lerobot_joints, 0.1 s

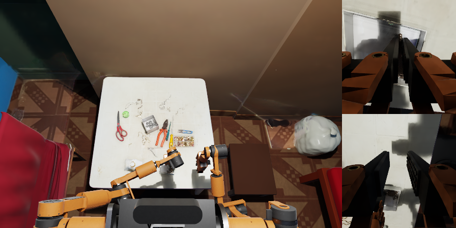R joints 111 -100 -98 -97 -7 119 92, 316 -180 144, 0 0 -100, -100 -9 0, 23. L joints -103 -115 150 -57 1 86 -71, 359 -20 25, 0 0 -100, 13 -99 0, 4. Camera 29 6 1496, 42 -2 -91, 0 -100 2
{"right_j1.pos": 111.0, "right_j2.pos": -100.0, "right_j3.pos": -97.8, "right_j4.pos": -96.8, "right_j5.pos": -7.4, "right_j6.pos": 118.8, "right_j7.pos": 92.4, "right_grip.pos": 31, "left_j1.pos": -103.1, "left_j2.pos": -115.4, "left_j3.pos": 150.5, "left_j4.pos": -57.4, "left_j5.pos": 0.8, "left_j6.pos": 85.7, "left_j7.pos": -70.8, "left_grip.pos": 6}

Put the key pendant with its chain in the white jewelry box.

{"right_j1.pos": 111.0, "right_j2.pos": -100.0, "right_j3.pos": -97.8, "right_j4.pos": -96.8, "right_j5.pos": -7.4, "right_j6.pos": 118.8, "right_j7.pos": 92.4, "right_grip.pos": 34, "left_j1.pos": -102.9, "left_j2.pos": -115.2, "left_j3.pos": 150.7, "left_j4.pos": -59.9, "left_j5.pos": 0.9, "left_j6.pos": 87.8, "left_j7.pos": -71.0, "left_grip.pos": 4}
